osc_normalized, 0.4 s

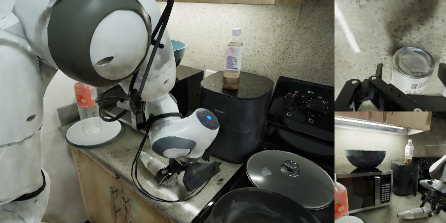R 479 43 27, 8 43 -90, -98 21 1, 80. Camera -13 -332 618, 70 54 -46, 61 -79 0

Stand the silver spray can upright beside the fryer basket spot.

[0.020, 0.098, -0.005, -0.401, 0.095, 0.008, -0.83]
